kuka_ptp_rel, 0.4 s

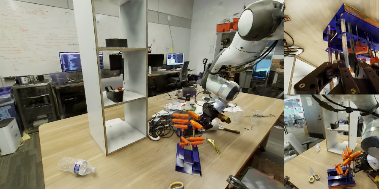R joints -32 35 -9 -112 50 119 -143, 489 -242 143, 22 60 -77, -92 39 4, 10. Camera 80 429 587, 78 -55 -29, -58 -82 -1

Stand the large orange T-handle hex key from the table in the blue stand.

PTP_REL {A1 -0.01, A2 0.04, A3 -0.03, A4 0.01, A5 0.02, A6 -0.01, A7 -0.06}
GRIP(0.0)
